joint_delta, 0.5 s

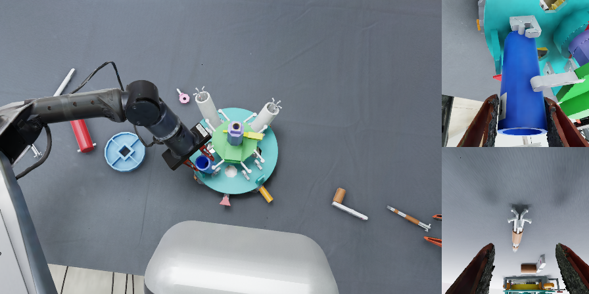R joints 1 90 -75 31 -36 99, 277 -477 50, 20 50 -85, -93 37 0, 47. L joints -30 143 -69 -10 63 -111, 357 83 143, -24 -48 -85, 70 -69 19, 34. Camera 159 23 1027, 26 3 -96, 10 -99 0

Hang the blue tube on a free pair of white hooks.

R500500500500500500501 L528449547548422535487
